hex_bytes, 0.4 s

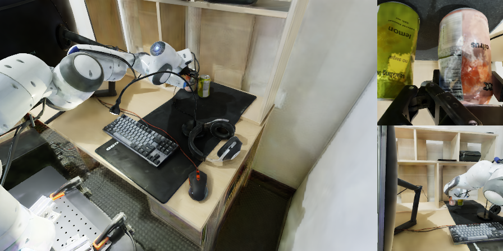R 17 509 1029, 42 66 62, -82 -1 57, 67. Camera 628, 0 65 76, 100 0 0

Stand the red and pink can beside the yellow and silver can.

83A7FA8348307AD831408
